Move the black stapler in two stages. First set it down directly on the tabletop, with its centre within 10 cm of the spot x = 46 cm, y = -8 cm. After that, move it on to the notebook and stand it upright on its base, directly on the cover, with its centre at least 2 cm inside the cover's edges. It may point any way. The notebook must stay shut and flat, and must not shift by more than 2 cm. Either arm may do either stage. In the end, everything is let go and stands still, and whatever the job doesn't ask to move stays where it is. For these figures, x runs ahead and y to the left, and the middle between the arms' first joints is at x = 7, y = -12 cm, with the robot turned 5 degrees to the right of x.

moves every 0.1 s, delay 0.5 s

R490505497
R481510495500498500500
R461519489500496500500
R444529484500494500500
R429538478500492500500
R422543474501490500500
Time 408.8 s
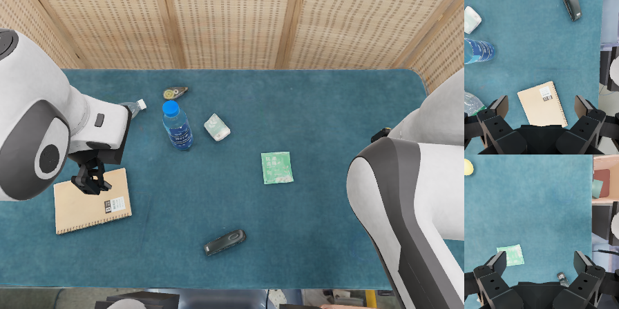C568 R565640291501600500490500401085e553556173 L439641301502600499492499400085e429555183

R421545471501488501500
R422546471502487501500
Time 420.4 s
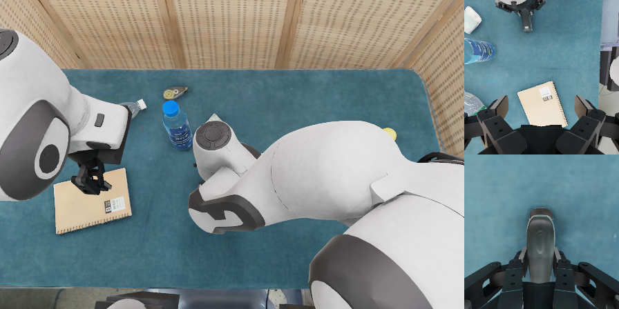C568 R488711310498600498500498400030e541564254 L439641301502600499492499400085e429555183

R499501503
R499501502
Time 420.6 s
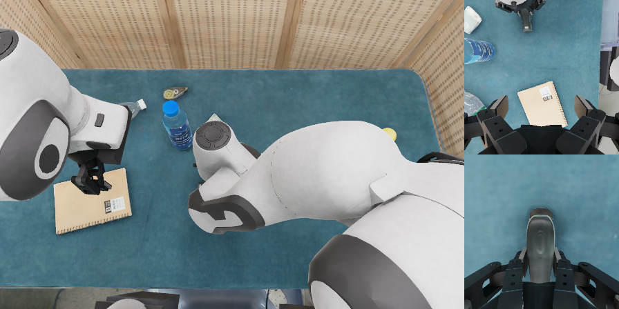C568 R488711310498600498500498400030e541564254 L439641301502600499492499400085e429555183

R499501501
hold
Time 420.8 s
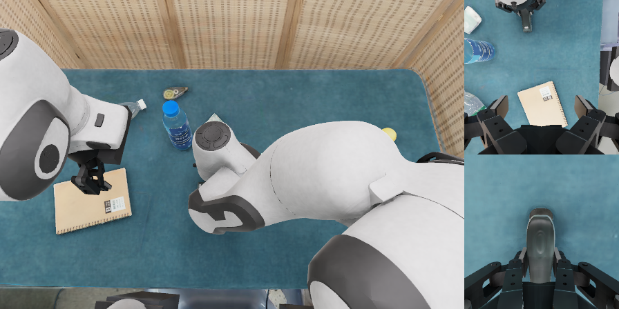C568 R488712310498600498500498400030e541564254 L439641301502600499492499400085e429555183

hold
hold
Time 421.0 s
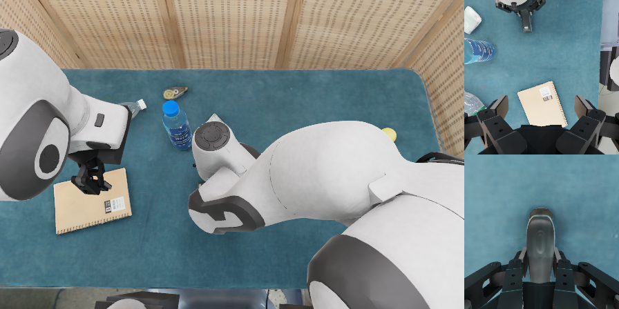C568 R488712310499600499500499400030e541564254 L439641301502600499492499400085e429555183

hold
R500501500500500500540
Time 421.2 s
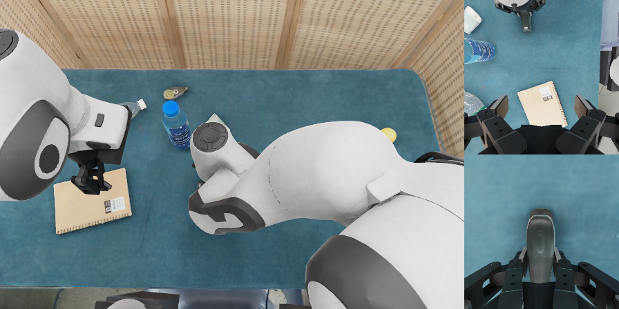C568 R488712311500600500500500400030e540564254 L439641301502600499492499400085e429555183

R500501500500500500540
R500500500500500500540
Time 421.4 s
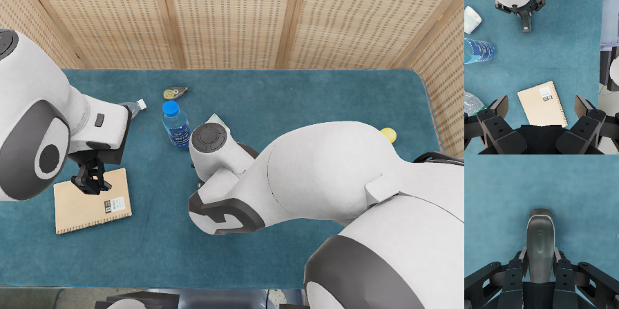C568 R488712311500600500500500400030e540564254 L439641301502600499492499400085e429555183

R500499500500500500540
R500486500501500500534 L508506502
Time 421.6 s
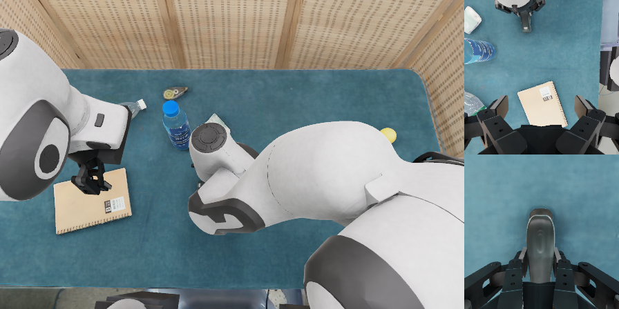C568 R488712311500600500500500400030e540564254 L439641301502600499492499400085e429555183

R500474500501500500522 L517512503
R505453499501500500510 L533525507
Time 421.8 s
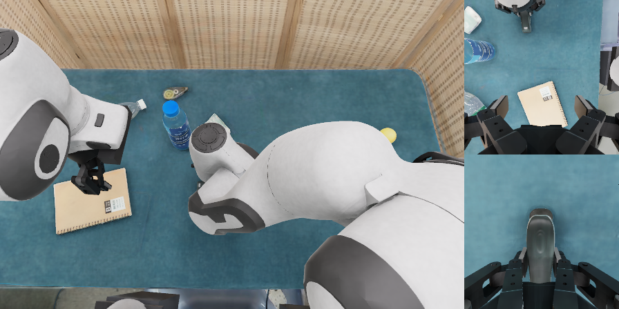C568 R488712311500600500500500400039e540564254 L439641301502600499492499400085e429555183

R510434496 L548537509500498500500
R528418492 L563551511499497500500
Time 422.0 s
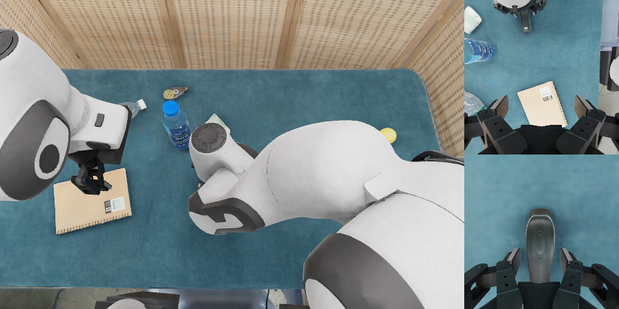C568 R488712311500600499500499400063e540564254 L439641301502600499492499400085e429555183

R545410488 L570560513498496500500
R569420482 L573566513497496500500
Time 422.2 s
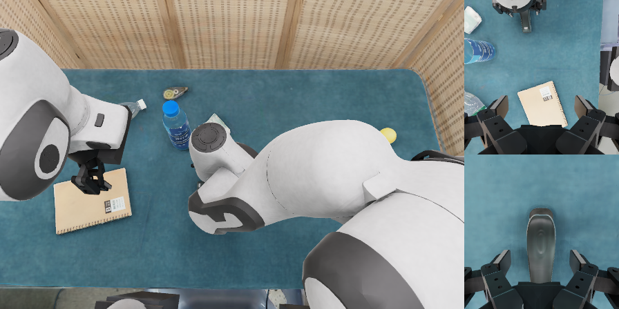C568 R487712312499600500500500400085e540564254 L439641301501600500491500400085e429555184

R586434475 L572568514496495499500
R596452470 L569571514496495499500
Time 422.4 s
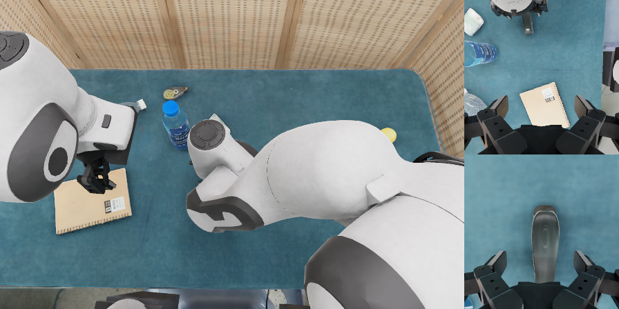C568 R486707313499600500499500400085e541562251 L444644302501600502491502400085e429555185

R600465469 L567573514496495499500
R597473469 L562574514496495499500
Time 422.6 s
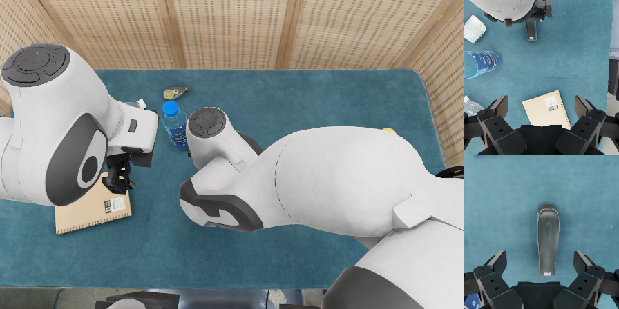C568 R488695314498600500499500400085e543557243 L453651304500600503492503400085e430553190

R593475470 L557575514496496499500
R579478472 L543571512497497499500
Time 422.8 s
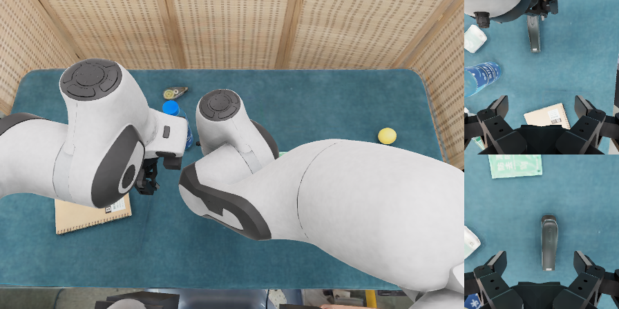C568 R498684315499600500499500400085e546552232 L463659306499600503494503400085e432550198

R568479473 L531568511497497499500
R550483475 L519556508497498499500
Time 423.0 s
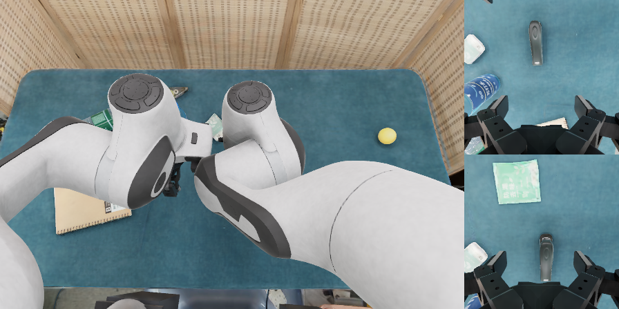C568 R512679313500600501500501400085e548550222 L472669307499600503495503400085e435549208

R537486477 L512545506498498500500
R520490479 L507528505
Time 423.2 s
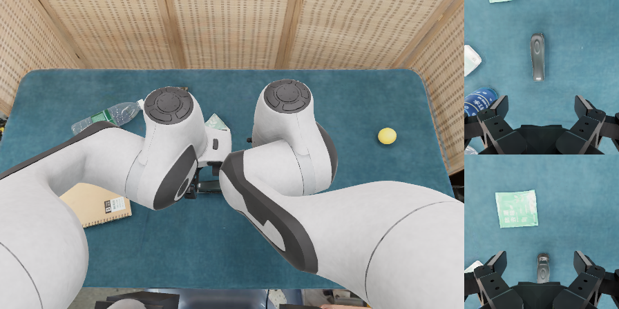C568 R527676311501600500500500400085e550548215 L480679308499600503497503400085e439548220

R510493481 L504515505
R503495482 L503507505
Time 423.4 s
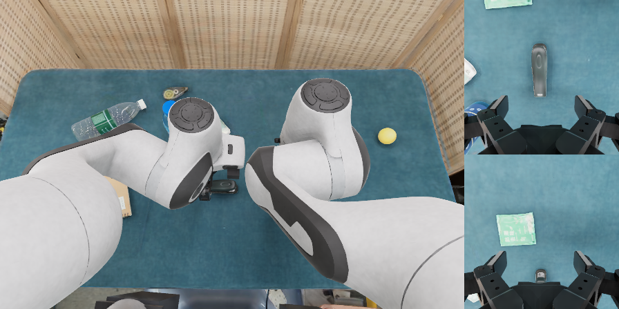C568 R539673310501600500499500400085e551548209 L485688309499600502498502400085e441550231

R502496482 L502503505
R501497482 L502503504
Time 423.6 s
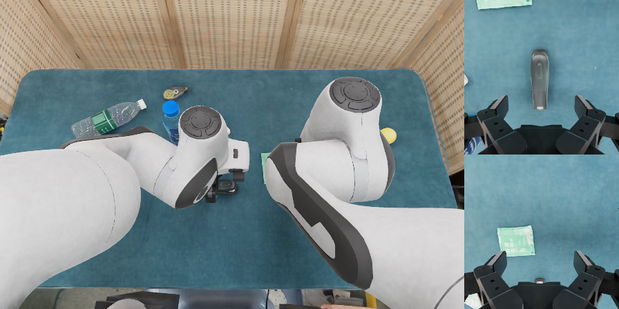C568 R545671309501600501499501400085e552548206 L487696309500600501499501400085e443551239

R501497483 L502504502
R501495485 L502505501
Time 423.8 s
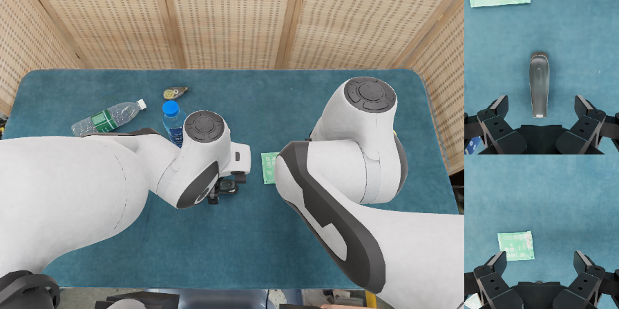C568 R547670308501600501499501400085e552548205 L487699310500600500499500400085e443553243

R501493491 L503505500
R501493496 L502504500
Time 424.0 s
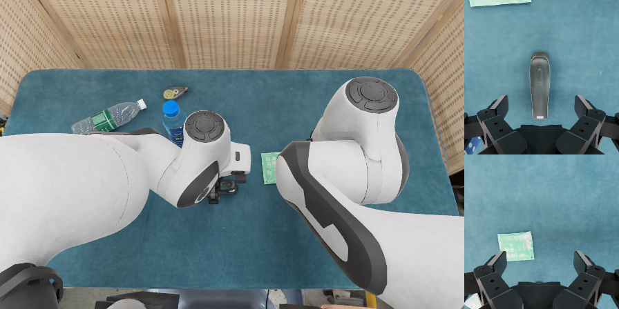C568 R547670308501600501499501400085e552548205 L487699310500600501499501400085e443553243

R500494500 L502502500
R499498501
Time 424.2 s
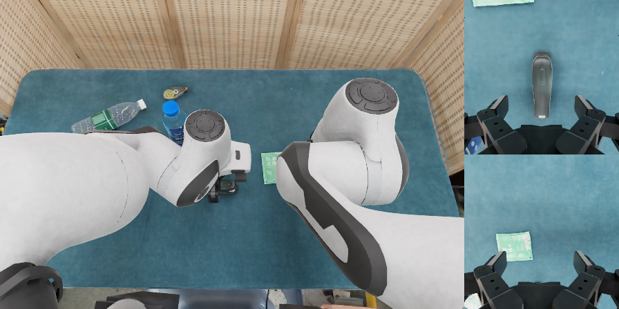C568 R547671306501600499500499400085e552548204 L487699311499600501500501400085e443553243

R498501502
R499503502
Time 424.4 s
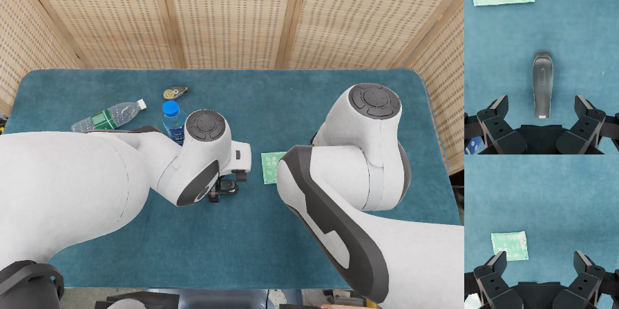C568 R548671304500600499500499400085e552548201 L487699311499600501500501400085e444553244

R499503503
R500503503
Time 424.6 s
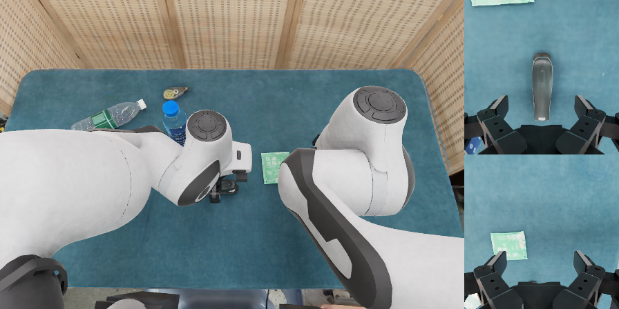C568 R548669303500600501500501400085e551548199 L488700311499600500500500400085e444553245

R500503503
R499503503
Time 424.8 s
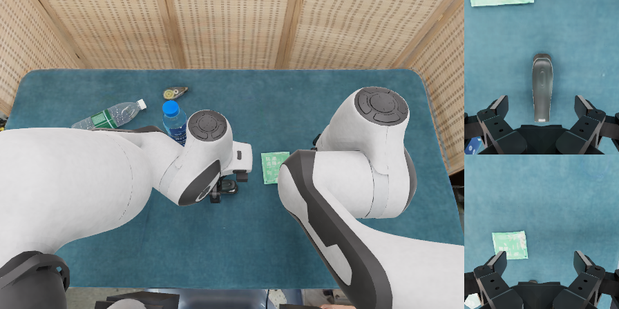C568 R548669303500600501500501400085e551548198 L488700311499600500500500400085e444554245

R499503503
R499503503
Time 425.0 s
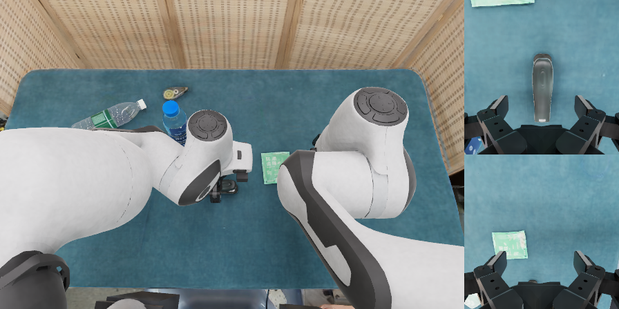C568 R548669303500600501500501400085e551548198 L488700311499600500500500400085e444554245

R499502503
R499502503
R499501503
R499499504
R499499504
R500499503
hold
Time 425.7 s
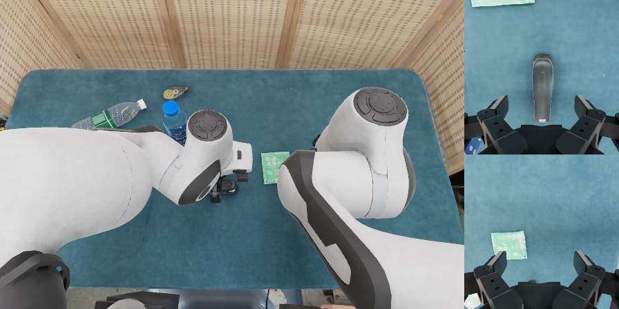C568 R548669303500600500500500400085e551548199 L488700311499600500500500400085e444554245

hold
hold
